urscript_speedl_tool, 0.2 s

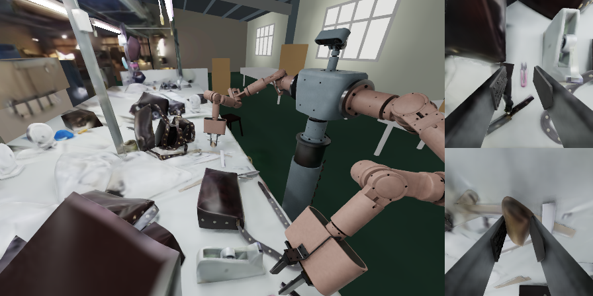R -66 578 1116, -9 100 -1, 99 8 -10, 31. L 140 500 226, -54 83 -11, -20 0 98, 38. Camera 652, 0 48 88, 100 1 0

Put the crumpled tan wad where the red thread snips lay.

speedl(in_tool([0.321, -0.016, 0.070, 0.03, 0.04, 0.21]), a=5) # right
rq_move(255) # right
speedl(in_tool([0.000, 0.000, 0.000, 0.00, 0.00, 0.00]), a=5) # left
rq_move(135) # left
